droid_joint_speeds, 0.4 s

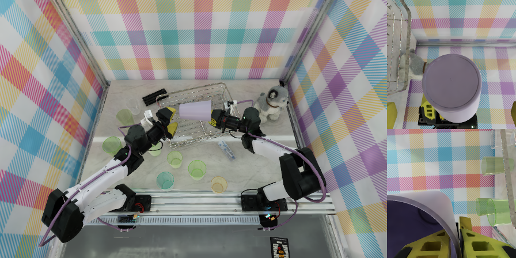R joints 20 82 37 45 -50 91, 317 -54 251, 35 94 -1, -3 -1 -100, 6. L joints -35 55 31 22 8 -90, 284 85 288, 74 -67 -4, 3 -2 100, 91. Camera -161 -1 960, 50 1 -86, 0 -100 -1

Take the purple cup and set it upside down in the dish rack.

[0.00, 0.00, 0.00, 0.00, 0.00, 0.00, 1.00, 0.00, 0.00, 0.01, -0.02, -0.01, 0.00, 0.01]
